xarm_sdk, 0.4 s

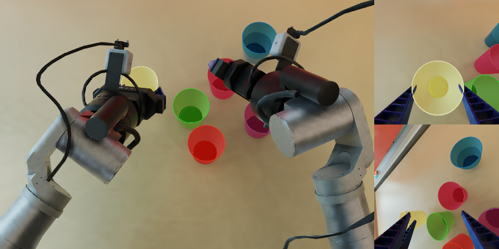R 536 -133 164, 64 29 -71, -31 -75 -58, 92. L 547 44 101, 64 -26 -72, -24 -96 14, 73. Camera 182 -23 1032, 29 -2 -96, -7 -100 0
right.set_servo_cartesian([536.3, -133.2, 163.8, -140.6, -23.0, -40.0])
right.set_gripper_position(753)
left.set_servo_cartesian([547.1, 44.4, 100.9, 168.9, -42.6, -6.2])
left.set_gripper_position(601)

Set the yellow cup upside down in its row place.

right.set_servo_cartesian([497.6, -94.1, 177.6, -126.1, -5.0, -49.5])
right.set_gripper_position(756)
left.set_servo_cartesian([528.0, 39.3, 127.8, 138.7, -28.6, 23.6])
left.set_gripper_position(261)
